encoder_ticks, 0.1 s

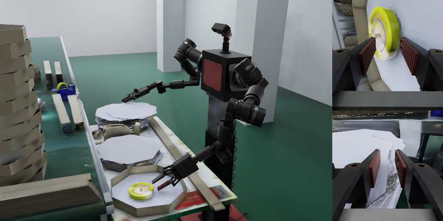R joints -136 89 144 -94 132 56 -90, 451 -630 153, 92 31 -26, 30 -95 -5, 24. L joints 36 28 33 -111 39 66 -61, 526 428 48, 84 -14 -53, -52 8 -85, 41. Camera 929 1682 921, -32 -88 -34, -94 34 0
505,3060,3683,974,3545,2688,1023,24,2456,2362,2427,788,2497,2803,1359,41

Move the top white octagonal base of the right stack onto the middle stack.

501,3053,3676,975,3548,2682,1022,26,2456,2362,2427,788,2497,2803,1359,42
